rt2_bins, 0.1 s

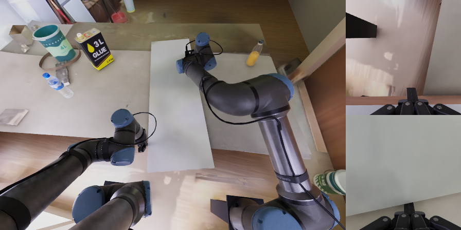R 919 -62 22, 37 5 -93, 92 15 37, 1. L 281 206 24, 0 -5 -100, 99 15 -1, 1. Camera 72 -6 758, 49 9 -87, 10 -99 -5

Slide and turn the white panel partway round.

0 128 129 128 129 128 131 255 126 123 128 127 128 130 255
